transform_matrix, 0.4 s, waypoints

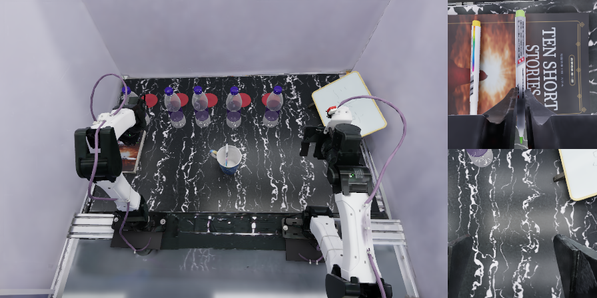R 226 -298 248, 86 2 -51, 2 -100 0, 91. L 305 422 71, 5 70 -71, 100 -3 4, 9. Camera -214 -38 958, 49 5 -87, 6 -100 -3
right matrix: 0.511 0.024 0.859 0.226 0.010 -1.000 0.023 -0.298 0.859 -0.003 -0.511 0.248; gripper: 0.091
left matrix: -0.012 0.999 0.050 0.305 0.710 -0.027 0.704 0.422 0.704 0.044 -0.709 0.071; gripper: 0.009

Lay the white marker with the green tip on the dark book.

right matrix: 0.512 0.026 0.859 0.226 0.011 -1.000 0.024 -0.298 0.859 -0.003 -0.512 0.248
left matrix: 0.026 1.000 0.013 0.297 0.693 -0.027 0.720 0.429 0.720 -0.010 -0.694 0.046; gripper: 0.000
